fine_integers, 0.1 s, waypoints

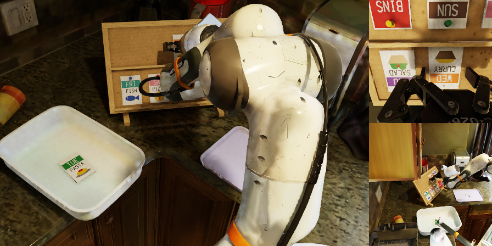R 791 110 185, 81 15 -57, -17 98 1, 75. Camera -255 192 837, 73 -8 -68, -4 -100 8
79071,10972,18460,-1843,21742,1125,7514

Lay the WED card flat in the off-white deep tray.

79233,10807,18425,-2047,21754,986,7474
